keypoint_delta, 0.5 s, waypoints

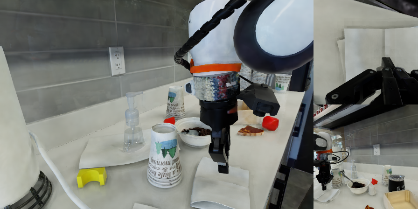R 144 268 346, 13 99 -6, -45 0 -89, 0. Camera 320, -1 31 95, 100 3 0

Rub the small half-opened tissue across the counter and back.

R502509498498501501498501501
